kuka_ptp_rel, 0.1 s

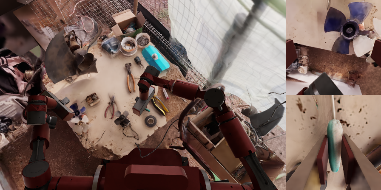R joints 9 117 -26 -46 118 77 6, 431 33 24, -2 -3 -100, 87 -49 0, 14. L joints -136 -66 115 -146 -76 146 -44, 364 438 144, 21 1 -98, -62 -77 -14, 92. Camera 43 43 1106, 40 0 -92, 4 -100 2

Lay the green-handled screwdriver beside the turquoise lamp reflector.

R: PTP_REL {A1 0.81, A2 -2.05, A3 -0.04, A4 0.21, A5 0.29, A6 0.81, A7 -0.65}
R: GRIP(0.0)
